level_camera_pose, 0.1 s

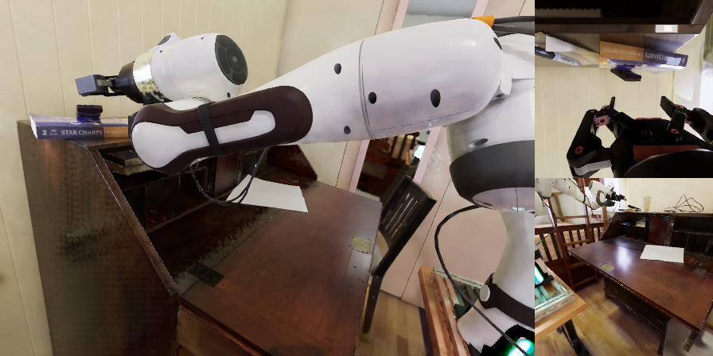R -336 63 577, -82 27 51, -52 3 -85, 88. Camera 417, 5 33 94, 99 -15 0
R416516394418527551448503415088

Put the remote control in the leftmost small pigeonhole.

R414517399419527551447500415088
